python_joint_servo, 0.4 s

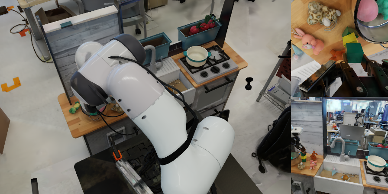R joints 29 57 -21 -109 12 181 37, 664 56 88, 34 -18 -92, 49 87 1, 29. Camera -193 242 1140, 55 -26 -79, -43 -90 0
arm.servo_j([0.513, 0.986, -0.364, -1.902, 0.213, 3.158, 0.650])
arm.gripper.move(0.029)

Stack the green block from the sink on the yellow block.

arm.gripper.move(0.045)
